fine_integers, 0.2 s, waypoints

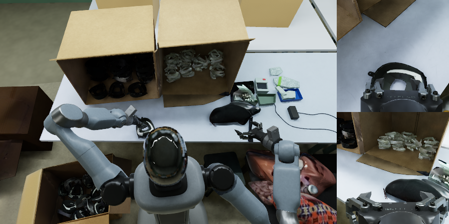R 306 -451 259, 76 30 -57, 38 -92 3, 103. L 494 122 70, 29 -41 -86, -82 -58 0, 59. Camera -189 -1 1303, 52 -4 -85, -11 -99 -2
30628,-45062,25940,-26005,-5382,-13669,10320,49354,12228,6971,25048,-13011,6749,5870

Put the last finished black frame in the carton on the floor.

30628,-45062,25940,-26005,-5382,-13669,10320,50097,11201,6789,25059,-12983,6744,8812
